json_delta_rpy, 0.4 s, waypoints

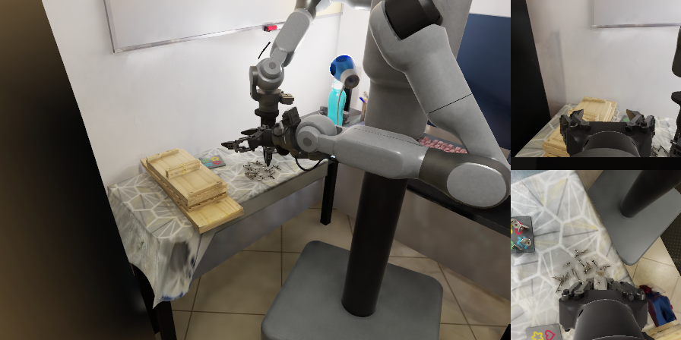R 376 30 55, 0 0 -100, -64 76 0, 23. L 410 200 211, 94 -18 -29, -17 -98 3, 89. Camera -87 1044 682, 39 -77 -51, -89 -45 0

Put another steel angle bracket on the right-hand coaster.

{"right": {"position": {"x": -1.2, "y": 7.3, "z": -0.3}, "rotation": {"roll": -0.1, "pitch": -0.2, "yaw": 1.1}, "grip": 0.27}}
